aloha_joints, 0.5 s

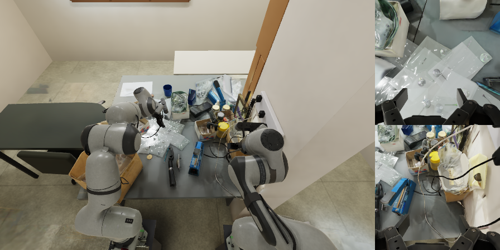R joints 6 -62 5 -162 0 127 9, 350 -248 384, 48 -1 -88, 0 -100 1, 88. L joints -2 32 -2 -98 -23 135 84, 699 217 132, 10 -31 -94, -95 -31 0, 88. Camera -127 -9 1127, 63 3 -77, 6 -100 0
[-0.030, 0.553, -0.030, -1.715, -0.405, 2.361, 1.462, 1.00, 0.107, -1.091, 0.095, -2.820, 0.005, 2.218, 0.153, 1.00]

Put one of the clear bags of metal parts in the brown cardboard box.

[-0.035, 0.633, -0.035, -1.654, -0.426, 2.361, 1.520, 1.00, 0.107, -1.091, 0.095, -2.820, 0.005, 2.218, 0.153, 1.00]
